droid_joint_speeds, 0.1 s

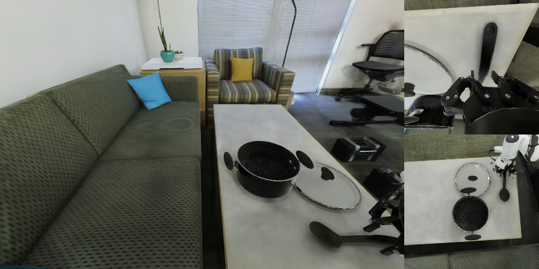R joints -47 87 15 -107 -56 185 -66, 396 -36 23, 7 34 -94, -97 25 2, 56. Camera 268 481 521, 83 -15 -54, -18 -98 -1

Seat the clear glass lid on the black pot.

[0.01, -0.08, 0.00, -0.08, 0.00, 0.01, 0.02, 0.38]
